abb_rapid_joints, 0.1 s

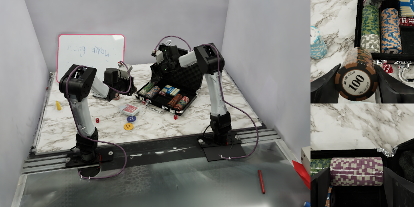R joints 19 117 77 4 -24 -16, 487 -77 77, 58 63 -52, 73 -68 -1, 66. L joints -28 89 34 39 12 1, 359 77 107, 73 -62 -29, -64 -77 4, 40. Camera -797 143 928, 77 -13 -63, -17 -99 0
T_ROB_R: MoveAbsJ [19.1,116.7,76.9,4.2,-24.1,-16.5], vmax, fine, tool0;
T_ROB_R: g_MoveTo 66.3;
T_ROB_L: MoveAbsJ [-28.1,89.1,33.9,38.8,12.0,1.1], vmax, fine, tool0;
T_ROB_L: g_MoveTo 39.6;

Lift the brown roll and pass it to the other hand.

T_ROB_R: g_MoveTo 26.0;
T_ROB_L: MoveAbsJ [-28.3,88.7,34.6,44.6,13.2,1.3], vmax, fine, tool0;
T_ROB_L: g_MoveTo 0.0;
